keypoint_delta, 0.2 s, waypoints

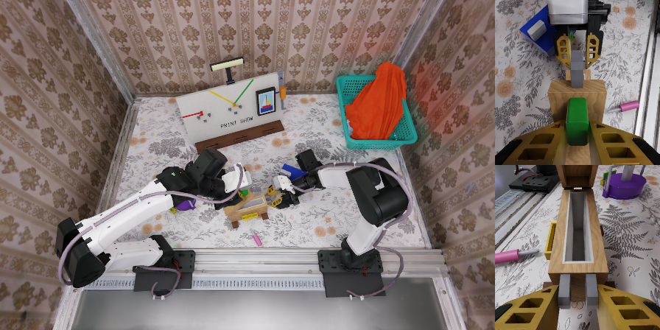R 58 885 362, -87 43 -24, -27 0 96, 26. L -45 764 333, 61 78 17, 27 0 -96, 14. Camera 949, -2 87 49, 100 3 0

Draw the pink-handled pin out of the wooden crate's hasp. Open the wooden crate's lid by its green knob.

R500500500498500510503500491 L473480494490506502493506493
